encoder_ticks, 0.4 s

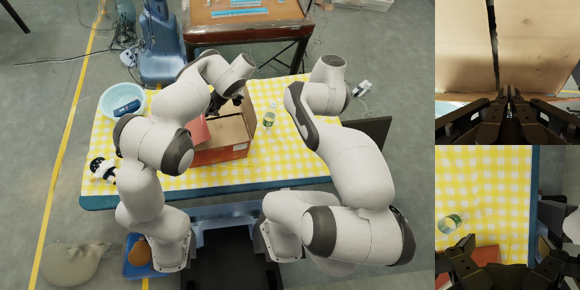R joints -5 -39 -7 -147 -5 107 37, 329 -333 344, -3 0 -100, -100 2 3, 85. L joints -21 10 -13 -110 26 97 -7, 472 50 268, -6 52 -85, -99 -14 -1, 1. Camera -194 36 1192, 48 -2 -88, -8 -100 -1
1986,1605,1967,377,1992,3262,2468,85,1807,2163,1895,795,2339,3152,1974,1

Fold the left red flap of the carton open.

1986,1605,1967,377,1992,3262,2468,85,1883,1930,1976,619,2221,3252,2176,0
